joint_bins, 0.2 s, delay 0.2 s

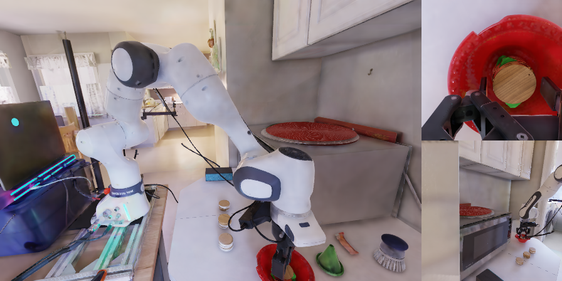R joints -36 34 6 -115 -6 148 18, 522 -301 42, 0 0 -100, 66 75 0, 65. Camera 320 -645 523, 5 96 -28, 100 -6 -5

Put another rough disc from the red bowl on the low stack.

127 129 129 129 128 129 128 189
